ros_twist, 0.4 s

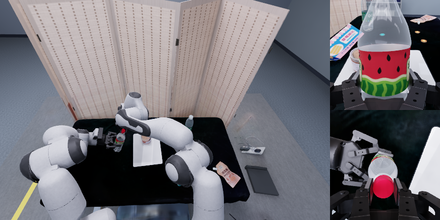R 573 236 270, -7 33 -94, 43 -84 -33, 28. L 562 278 144, 18 -92 -34, -98 -20 1, 56. Camera -60 -49 1156, 69 1 -72, 5 -100 4

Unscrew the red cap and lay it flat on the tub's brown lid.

right_twist: {linear: {x: 0.003, y: -0.012, z: 0.034}, angular: {x: 0.03, y: -0.17, z: 0.47}}
right_gripper: {position: 0.013}
left_twist: {linear: {x: 0.000, y: 0.000, z: 0.003}, angular: {x: 0.00, y: -0.01, z: 0.00}}
left_gripper: {position: 0.040}
